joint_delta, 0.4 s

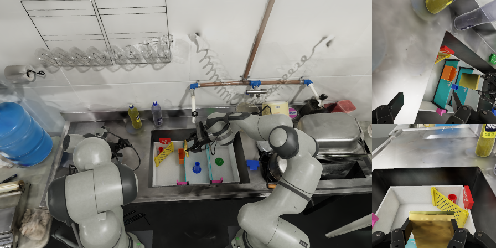R joints -34 50 49 -120 42 151 -128, 538 -21 45, -2 81 -58, 100 1 -2, 62. L joints 85 -15 -71 -148 -71 128 43, 461 313 164, 31 -51 -80, 32 -74 60, 79. Camera -122 16 1250, 56 -3 -83, -5 -100 0

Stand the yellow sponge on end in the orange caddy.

R500569511538509499463460 L500500500500500500500501
